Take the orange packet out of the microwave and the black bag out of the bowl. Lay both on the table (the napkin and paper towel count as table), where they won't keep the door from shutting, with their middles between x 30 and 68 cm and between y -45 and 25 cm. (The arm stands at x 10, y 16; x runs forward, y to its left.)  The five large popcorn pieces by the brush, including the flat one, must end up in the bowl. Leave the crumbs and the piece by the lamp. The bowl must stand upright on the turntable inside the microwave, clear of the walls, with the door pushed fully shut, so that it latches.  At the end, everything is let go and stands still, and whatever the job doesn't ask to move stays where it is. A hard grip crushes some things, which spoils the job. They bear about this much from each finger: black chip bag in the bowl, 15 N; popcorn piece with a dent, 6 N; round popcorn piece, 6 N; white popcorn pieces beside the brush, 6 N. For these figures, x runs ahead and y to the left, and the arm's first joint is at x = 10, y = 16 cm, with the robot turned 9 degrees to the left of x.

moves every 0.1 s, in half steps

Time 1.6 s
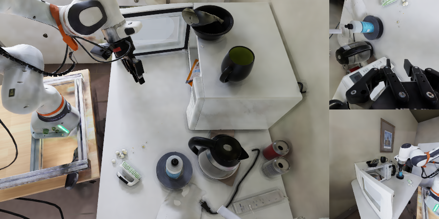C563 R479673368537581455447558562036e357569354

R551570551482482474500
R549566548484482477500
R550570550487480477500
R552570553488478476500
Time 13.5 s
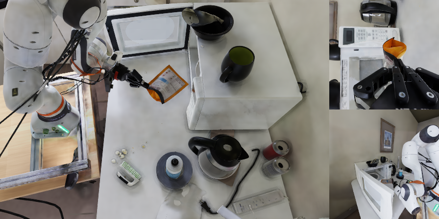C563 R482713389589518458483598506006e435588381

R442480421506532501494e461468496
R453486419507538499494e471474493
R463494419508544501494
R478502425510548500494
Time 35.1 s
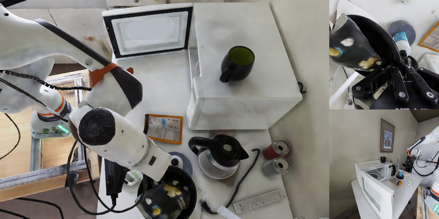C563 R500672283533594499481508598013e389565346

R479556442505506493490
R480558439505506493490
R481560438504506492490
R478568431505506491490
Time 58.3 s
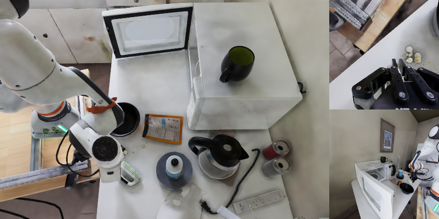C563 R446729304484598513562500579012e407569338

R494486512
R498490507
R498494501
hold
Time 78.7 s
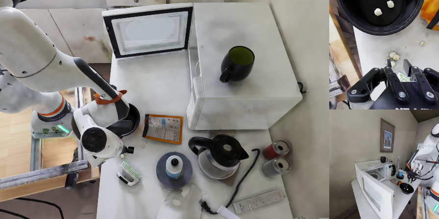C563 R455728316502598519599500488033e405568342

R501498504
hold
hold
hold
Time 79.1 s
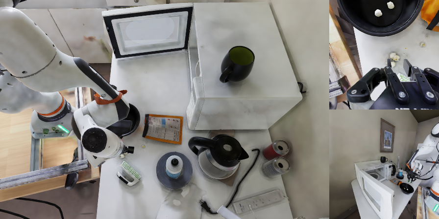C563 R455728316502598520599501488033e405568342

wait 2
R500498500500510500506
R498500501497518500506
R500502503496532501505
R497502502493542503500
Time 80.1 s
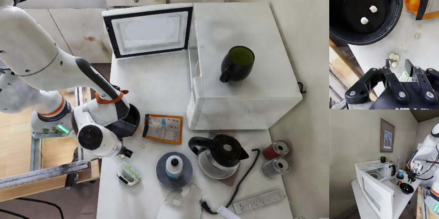C563 R455729316506598517589502455040e406568343

R495518509485546504500
R496530508487540503500
R495542507487526503500
R494554502488514504500
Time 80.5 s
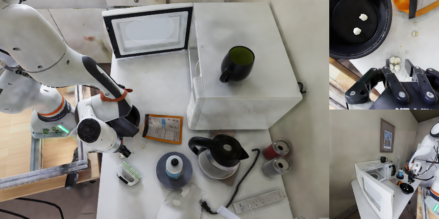C563 R455731319509599513578501438040e409569344

R496554498491504505500
R498552491491500505500
R499548486491498505500
R499544483491498505500
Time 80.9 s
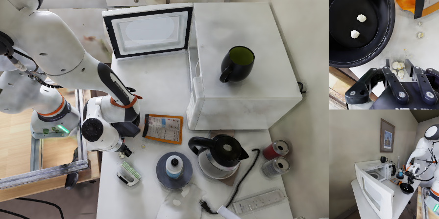C563 R456737321509599513577501437040e418572343

R496534483491498505500
R493524482491498505500
R493514482491498505500
R492508483493500503500
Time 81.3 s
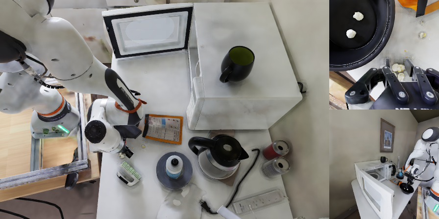C563 R456740321508599513578502437040e422574342

R492506483493500503500
R490504485493500503500
R490504488493498503485
R492504493494498502485
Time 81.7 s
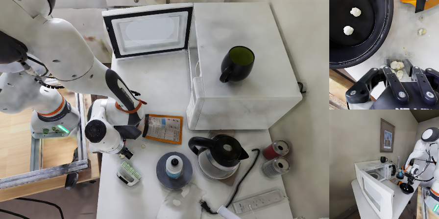C563 R456740319508599510578500437032e423575342

R496504498498498501488
R497502500
hold
hold
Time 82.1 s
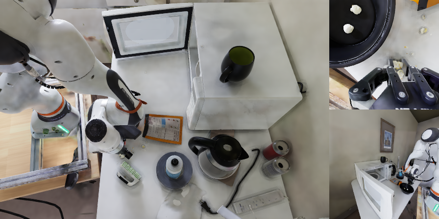C563 R455741319507599509578500437025e423575342

hold
hold
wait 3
R500474500
R498448497
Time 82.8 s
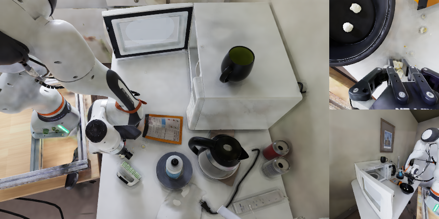C563 R455740317506599509579500438025e422574342

R493422498
R489402509
R488414523505506496500
R486436534506506495500
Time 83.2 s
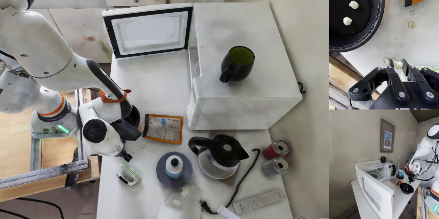C563 R456732313505600507579500439025e412570343

R488462536505506496500
R489480532504504499500
R491490527
R493492523
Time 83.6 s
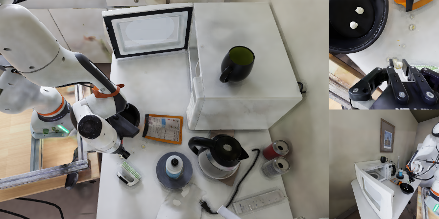C563 R455729315507599508578500438025e405568344

R497492518
R499492511
R499492506
R501496502
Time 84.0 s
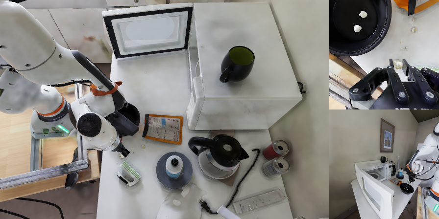C563 R454728317507599509578500437025e403567345

R500498500
hold
hold
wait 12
R501494507501492507500
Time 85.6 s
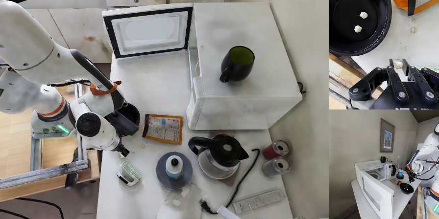C563 R454727318507599509578500437025e402567345

R501488517500484513500
R502476529502476522500
R506462536503472526500
R509452547501468527500
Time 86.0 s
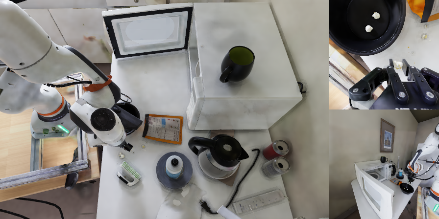C563 R453726323492599510585512449025e401566345

R512446554500466526500
R512452570498464522500
R511458581498462520500
R509468572498470514500
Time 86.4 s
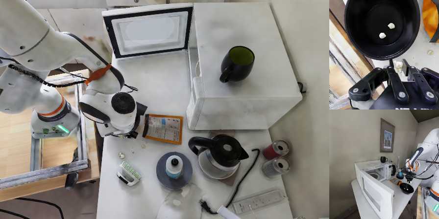C563 R454721331480598507591522464025e398566348

R510476579499472508500
R508482583498472504500
R507484592500470503500
R506486572498478501500
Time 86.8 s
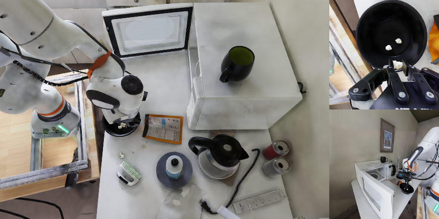C563 R455720343474597503594526478025e397565351

R499502570500480500500
R495518571500480500500
R493522559500484500500
R488548546502490499500
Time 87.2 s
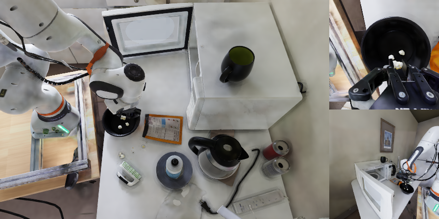C563 R454721353473596499596527489025e399566354

R487572528
R490568516
R490566510
R495560509
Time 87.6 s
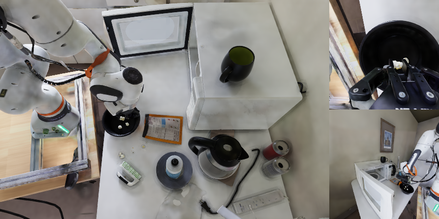C563 R451730355472596499596527490025e407568353

R501542507500500497509
R504528505499500496509
R508514504499500496507
R512506503
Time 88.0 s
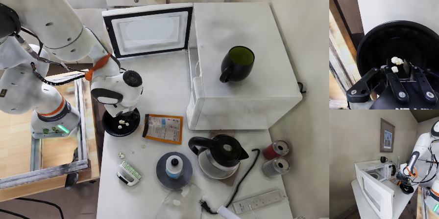C563 R449734355472596499595528490034e412569353

R512504503
R512504503
R510504502
R505504503
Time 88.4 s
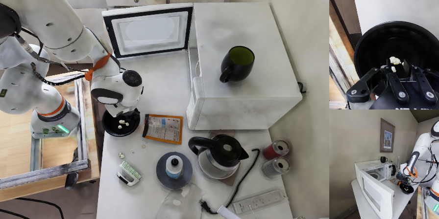C563 R451734355474596499596526490034e412569353

R502502503
hold
R508468501
R517436502
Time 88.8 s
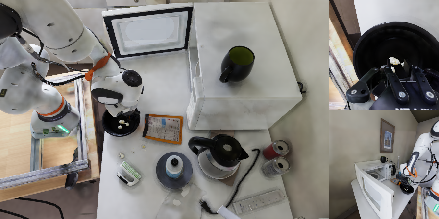C563 R452734355474597499596526490034e411569353

R523406484504490499500
R524382466509480498500
R512400439515468496500
R501426418520460497500
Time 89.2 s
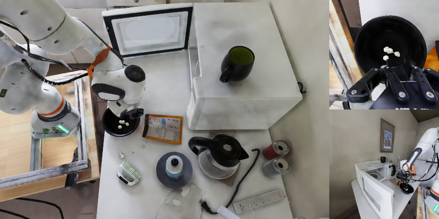C563 R457723350476597498597524501034e402566353

R488456405525454496500
R480478401526452497500
R477492403525450496500
R479498407523448494500
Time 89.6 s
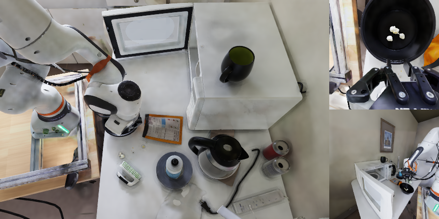C563 R456720335479598504595520526034e397565349

R486504409522448493500
R493512414522448490500
R498512437517462492500
R502518445517466492500
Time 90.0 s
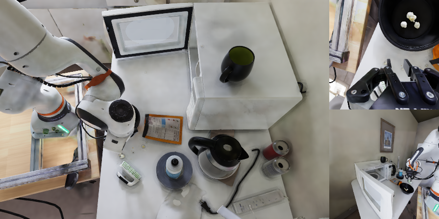C563 R454721323481598507587513548034e398566346

R504520451515470493500
R505520452514472492500
R503518456512476493500
R503516462511480494500
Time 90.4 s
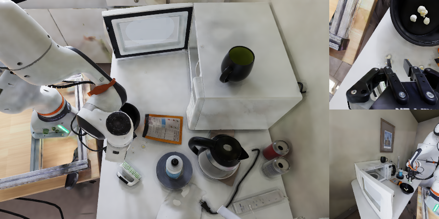C563 R454724317483598510580508560034e402567344

R503512469511484494500
R504510473509486495500
R506508475508488494500
R504508476508488494500
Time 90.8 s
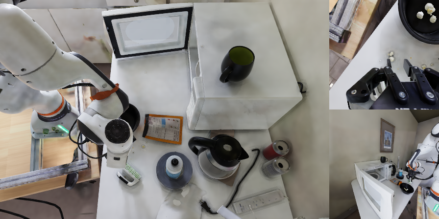C563 R454725314484598512576505565034e405568342

R504508476508488494500
R502506478508490494500
R503504482506492495500
R503502488505496496500
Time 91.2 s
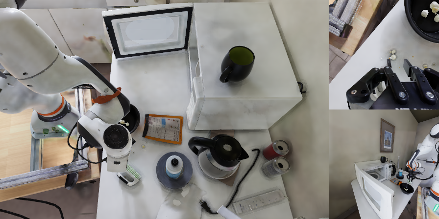C563 R454726312485598513573502568034e407568341

R504500492
R503498495
R503498495
R503498495
